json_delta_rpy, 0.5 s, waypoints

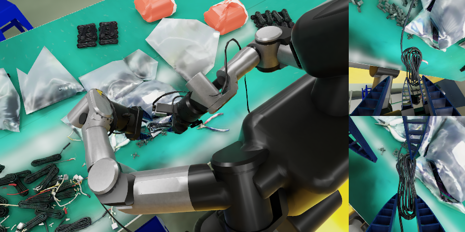R 340 149 147, 33 29 -90, 75 -65 6, 30. L 373 223 169, -19 -56 -80, 74 -62 26, 60. Camera -10 383 963, 40 -29 -87, -59 -81 0

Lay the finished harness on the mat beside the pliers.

{"right": {"position": {"x": 1.9, "y": -116.5, "z": -8.7}, "rotation": {"roll": 4.9, "pitch": -3.3, "yaw": 1.5}, "grip": 0.00}, "left": {"position": {"x": -78.8, "y": 141.7, "z": -19.1}, "rotation": {"roll": 14.9, "pitch": -10.1, "yaw": -30.8}, "grip": 0.60}}
